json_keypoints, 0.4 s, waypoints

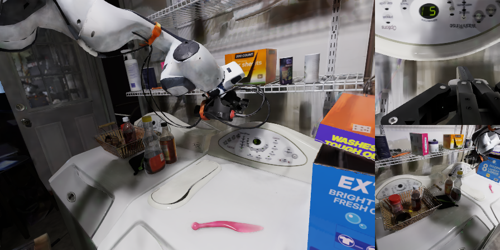R 779 -74 234, 75 7 -66, -9 100 0, 0. Camera 198 -479 417, 60 75 -29, 75 -65 -12
{"arm": {"points": [688.9, -81.9, 313.6, 779.5, -83.5, 234.2, 777.7, -63.6, 234.3]}}

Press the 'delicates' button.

{"arm": {"points": [681.4, -57.4, 279.2, 773.4, -58.3, 201.5, 771.3, -38.2, 201.4]}}
